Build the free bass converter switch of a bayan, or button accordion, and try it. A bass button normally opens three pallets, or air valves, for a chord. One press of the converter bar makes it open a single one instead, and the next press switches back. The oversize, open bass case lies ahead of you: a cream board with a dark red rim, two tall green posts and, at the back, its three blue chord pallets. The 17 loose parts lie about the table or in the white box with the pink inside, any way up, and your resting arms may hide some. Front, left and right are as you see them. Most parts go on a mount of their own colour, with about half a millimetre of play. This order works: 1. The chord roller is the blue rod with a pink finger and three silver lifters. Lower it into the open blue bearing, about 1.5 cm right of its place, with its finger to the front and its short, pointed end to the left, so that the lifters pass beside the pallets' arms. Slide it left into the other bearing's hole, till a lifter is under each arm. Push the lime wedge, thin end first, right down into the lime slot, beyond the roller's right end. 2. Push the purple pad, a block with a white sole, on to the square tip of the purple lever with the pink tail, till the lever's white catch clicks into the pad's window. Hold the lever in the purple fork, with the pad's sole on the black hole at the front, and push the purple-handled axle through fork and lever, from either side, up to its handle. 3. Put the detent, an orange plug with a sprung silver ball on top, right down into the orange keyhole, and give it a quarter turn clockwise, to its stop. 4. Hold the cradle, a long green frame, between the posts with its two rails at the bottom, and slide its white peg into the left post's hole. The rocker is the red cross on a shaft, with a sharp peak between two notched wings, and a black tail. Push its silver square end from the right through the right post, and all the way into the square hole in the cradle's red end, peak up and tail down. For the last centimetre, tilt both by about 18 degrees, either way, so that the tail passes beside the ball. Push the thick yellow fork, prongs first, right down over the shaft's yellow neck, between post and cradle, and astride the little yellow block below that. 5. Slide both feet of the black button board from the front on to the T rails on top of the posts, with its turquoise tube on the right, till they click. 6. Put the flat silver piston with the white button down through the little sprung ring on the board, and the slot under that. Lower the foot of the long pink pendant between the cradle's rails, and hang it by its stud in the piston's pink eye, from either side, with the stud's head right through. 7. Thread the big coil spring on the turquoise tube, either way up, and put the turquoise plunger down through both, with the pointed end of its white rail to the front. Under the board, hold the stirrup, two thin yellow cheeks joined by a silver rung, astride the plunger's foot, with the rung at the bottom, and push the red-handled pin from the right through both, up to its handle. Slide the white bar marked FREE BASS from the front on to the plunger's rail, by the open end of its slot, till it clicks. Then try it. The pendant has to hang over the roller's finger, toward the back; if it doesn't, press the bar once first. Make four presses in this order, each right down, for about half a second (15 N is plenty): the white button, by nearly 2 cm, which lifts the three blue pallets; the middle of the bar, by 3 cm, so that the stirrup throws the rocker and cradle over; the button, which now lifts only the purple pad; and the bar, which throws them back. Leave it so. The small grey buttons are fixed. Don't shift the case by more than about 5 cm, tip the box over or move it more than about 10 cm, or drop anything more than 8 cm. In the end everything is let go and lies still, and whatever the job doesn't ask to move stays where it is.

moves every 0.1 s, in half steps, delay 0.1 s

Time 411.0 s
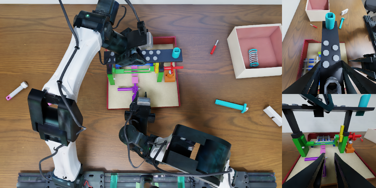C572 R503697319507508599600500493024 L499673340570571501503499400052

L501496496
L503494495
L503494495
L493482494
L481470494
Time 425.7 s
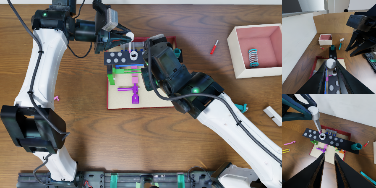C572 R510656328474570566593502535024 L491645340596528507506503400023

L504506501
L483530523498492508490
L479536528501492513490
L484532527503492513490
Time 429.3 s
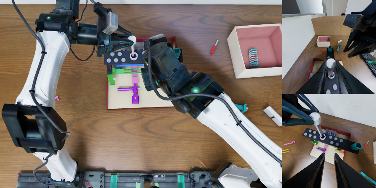C572 R510656328474570566594502535024 L491648339597525505505501400023

hold
L500494498
L500494498
L500494498
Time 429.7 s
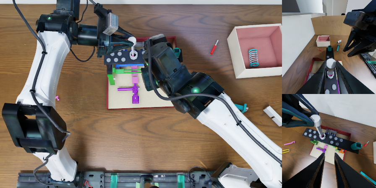C572 R510656328474570566594502535024 L491649339597526505505500400023

L500494498
L500494500
L500496500
L500496500
hold
L504500499
L509504496498502498490
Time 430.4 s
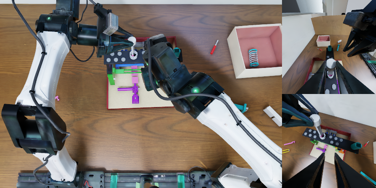C572 R510656328474570566594502535024 L491649339596526505505500400023

L509506496
L507510497
L507512497
L507512497
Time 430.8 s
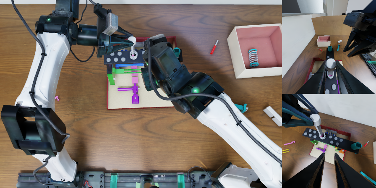C572 R510656328474570566594502535024 L491649339597526506506501400023

L507510497
L507508497
L507508497
L507508497
L505508497
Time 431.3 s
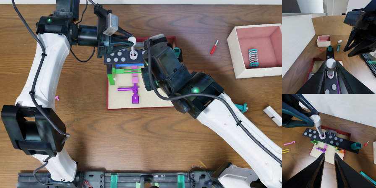C572 R510656328474570566594502535024 L491649339597525506506501400023

L505506497
L505504497
L502502498
hold
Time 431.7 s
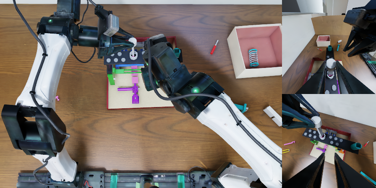C572 R510656328474570566594502535024 L491650339597525505505500400023

hold
hold
L500502498
L500502498500502500490
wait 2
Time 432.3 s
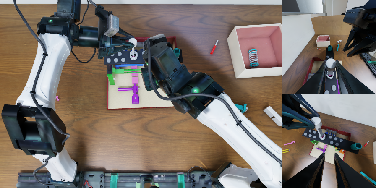C572 R510656328474570566594502535024 L491650338597525505505500400023

hold
hold
hold
hold
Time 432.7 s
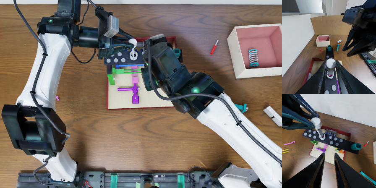C572 R510656328474570566594502535024 L491650338597525504504501400023

hold
L502496502
L502496502
hold
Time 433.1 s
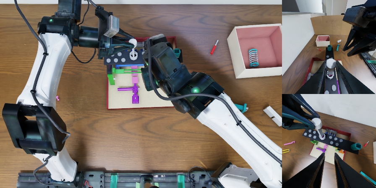C572 R510656328474570566594502535024 L492650338597525504504500400023

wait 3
L500502500
L500504500502500500490
L500506500
L500510500
L498514500
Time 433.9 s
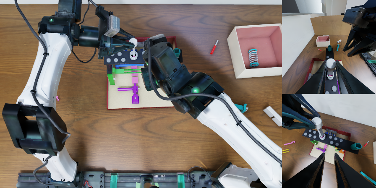C572 R510656328474570566594502535024 L492650339597525504504502400023

L498518498
L499518496
L499518496
L499516496
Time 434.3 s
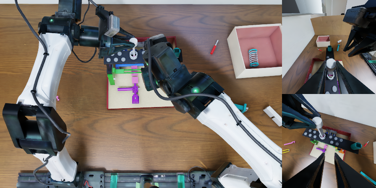C572 R510656328474570566594502535024 L492650339597525504504502400023

L497516495
L499516496
L499516496
L497514495
L499514496
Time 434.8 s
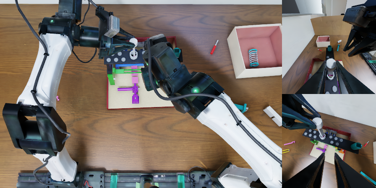C572 R510656328474570566594502535024 L492650339597524504504502400023

L498514498
L498512498
L498512500
L498512500
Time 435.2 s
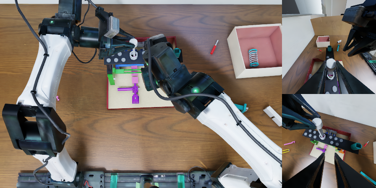C572 R510656328474570566594502535024 L492651338597524504504503400023

L498512500
L498512500
L498512500
L498512500
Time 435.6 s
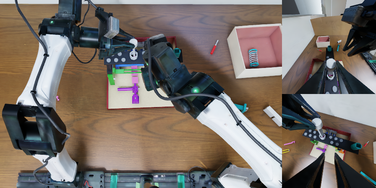C572 R510656328474570566594502535024 L492651338597524504503503400023

L498512500
L498512500
L500512502
L500506502
L500498502
L497492505
L494486507498498502490
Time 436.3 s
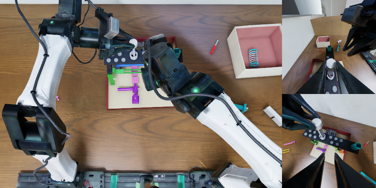C572 R510656328474570566594502535024 L492651338597524504503503400023

L495482511
L496482509
L496482509
L496482509
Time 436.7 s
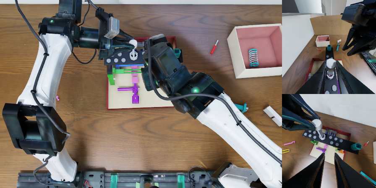C572 R510656328474570566594502535024 L492651338597525504503502400023

L496482509
L496482509
L496482507
L497482505
L497486503
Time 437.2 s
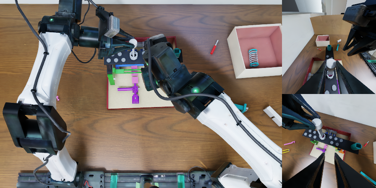C572 R510656328474570566594502535024 L492650338597526504504501400023

L500490502
L500492500
L500494500
L500494500
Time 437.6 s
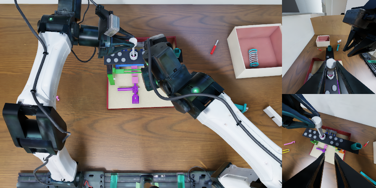C572 R510656328474570566594502535024 L492650339597526504504501400023

L498494500
L500496500
hold
hold
hold
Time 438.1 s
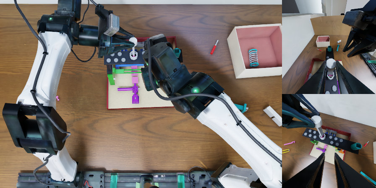C572 R510656328474570566594502535024 L492649339597525504504501400023

hold
L502504498
L505508495
L506508493
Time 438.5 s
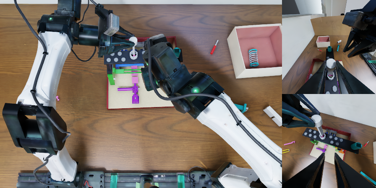C572 R510656328474570566594502535024 L492649339597524504504502400023

L504508491
L502506490
L502508490
L502508490
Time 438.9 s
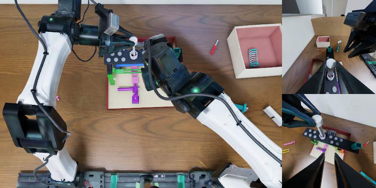C572 R510656328474570566594502535024 L492649339597524504504500400023

L505508489
L502504490
L500500492
L501496494
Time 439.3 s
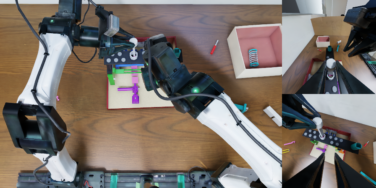C572 R510656328474570566594502535024 L492650339597524504504500400023

L501498496
hold
hold
hold
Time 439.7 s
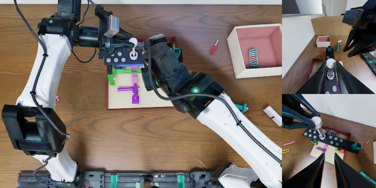C572 R510656328474570566594502535024 L492650339597524505504502400023

hold
hold
L498502500
L493504503
L493502505
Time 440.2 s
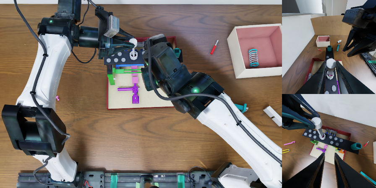C572 R510656328474570566594502535024 L492650338597525504504501400023

L494500507
L496498509
L496498509
L496498509
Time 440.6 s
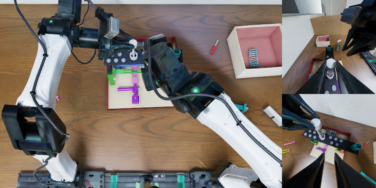C572 R510656328474570566594502535024 L492650338597525504503503400023

L496498509
L496498509
L498498508
L498500508
L498504508
L499504506
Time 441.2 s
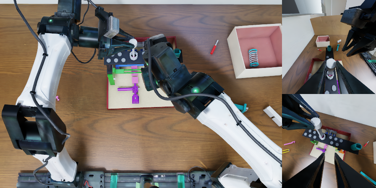C572 R510656328474570566594502535024 L492650338597525504503502400023

hold
hold
L498496502
hold
hold
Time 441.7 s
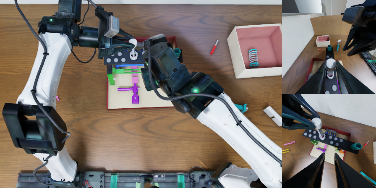C572 R510656328474570566594502535024 L492650338597525504504502400023

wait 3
L502504498
L507506497
L507508497
L506512493
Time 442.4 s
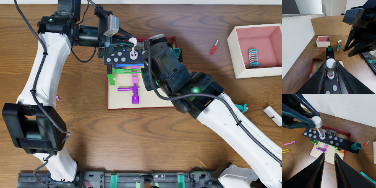C572 R510656328474570566594502535024 L492650339597524504504502400023

L506516493
L506520491
L504518491
L504516491
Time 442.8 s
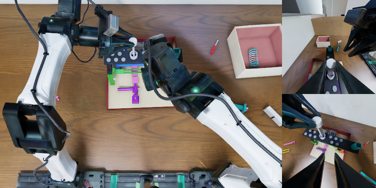C572 R510656328474570566594502535024 L492650339597524504504500400023

L504512491
L504512491
L504512491
L504510493
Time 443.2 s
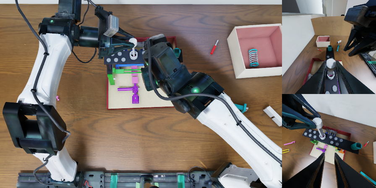C572 R510656328474570566594502535024 L492651339597524504504500400023

L503508495
L503508497
L502506498
L502506498
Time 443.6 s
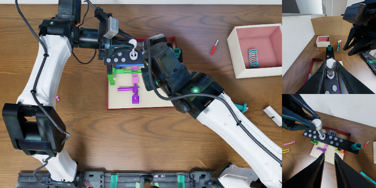C572 R510656328474570566594502535024 L491652339597524504504501400023

hold
hold
hold
hold
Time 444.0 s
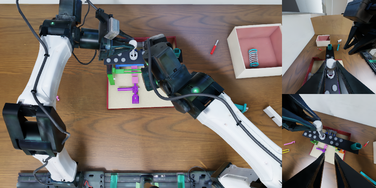C572 R510656328474570566594502535024 L492653339597525505504501400023

L500496500
L500496500
L500496500
L500496500
L502496500
L500506500500500500509
L500516500
L498526502
L496536501
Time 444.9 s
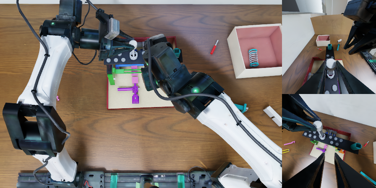C572 R510656328474570566594502535024 L492653339597525505504501400024

L496538501
L495540503
L495538503
L495536503
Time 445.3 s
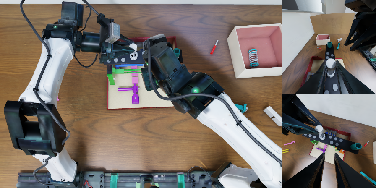C572 R510656328474570566594502535024 L492658338597525504504502400024

L495536503
L495534503
L495534503
L495536503
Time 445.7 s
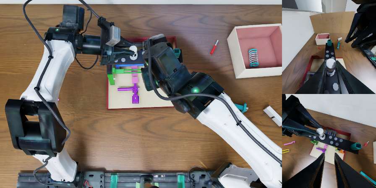C572 R510656328474570566594502535024 L492661338597525504504503400024

L495532503
L495528503
L495524503
L495522503
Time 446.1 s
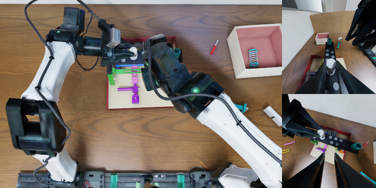C572 R510656328474570566594502535024 L492662338597525504504503400024

L495522503
L495522503
L495518503
L495514503
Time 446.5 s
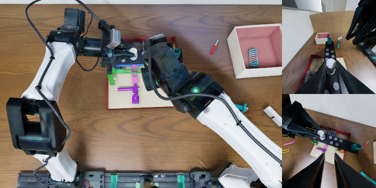C572 R510656328474570566594502535024 L492664338597525504504503400024

L497508503
L498504502
hold
hold
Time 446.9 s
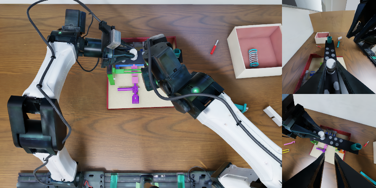C572 R510656328474570566594502535024 L492665338597525504504501400024

hold
L498500502500498500514
L498500502500498500513
L498498502498498500507
L498494502
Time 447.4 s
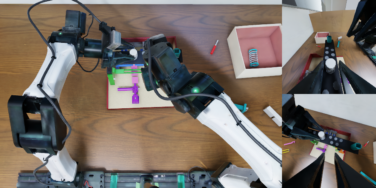C572 R510656328474570566594502535024 L492666338597525504504502400036

L498494502
L498494502
L484490500
L472486498
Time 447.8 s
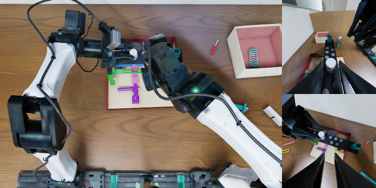C572 R510656328474570566594502535024 L491666338597525504504500400036

L475484503508500500500
L477478511519502498500
L480478508515504499500
L477478509515504497500
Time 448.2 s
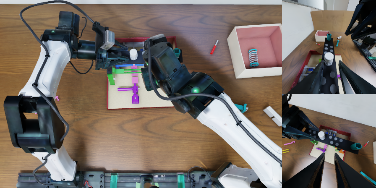C572 R510656328474570566594502535024 L486665337596527505506495400036

L481480512519504498500
L485480511519504496500
L486478509517504496500
L486480507515504495500
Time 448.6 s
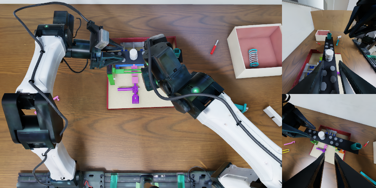C572 R510656328474570566594502535024 L483665337596527505506496400036

L486480509515504495500
L492480508515504495500
L498482510515504495500
L502482509513502495500
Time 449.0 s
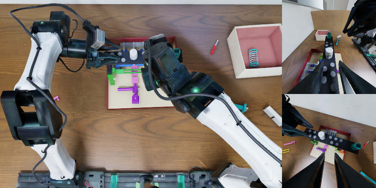C572 R510656328474570566594502535024 L480664337596527504506496400036

L502482509509502496500
L503484507507502495500
L503484507509502496500
L503488505507502495500
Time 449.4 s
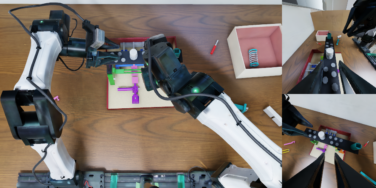C572 R510656328474570566594502535024 L480663338596527505505500400036

L503492503
L502494502
hold
hold
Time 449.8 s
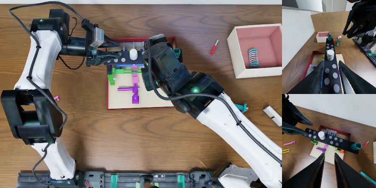C572 R510656328474570566594502535024 L480662338597525505504502400036

hold
hold
L480490487498494516495
L459478474501488531495
L429470458503482552495
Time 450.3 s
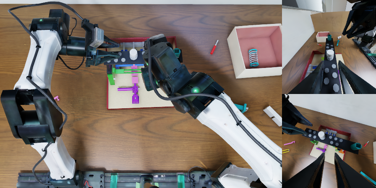C572 R510656328474570566594502535024 L479662338596527505505501400033

L411458441504478564495
L394490442500478576495
L382532449492476584500
L377578465479474585500
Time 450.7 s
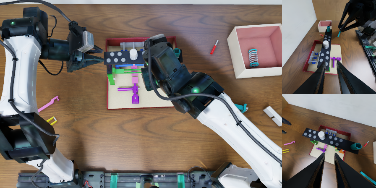C572 R510656328474570566594502535024 L466656330584552514515503401027

L375600470473472584500
L376612468468472579500
L374614466467470575500
L374612466468470573500
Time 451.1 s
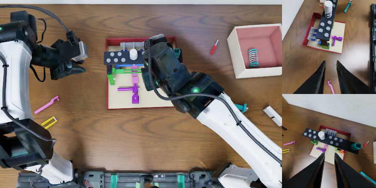C572 R510656328474570566594502535024 L450668327557581515525500403026

L375608464466470570500
L372606459466470570500
L368606456464470570500
L366606448462470571500
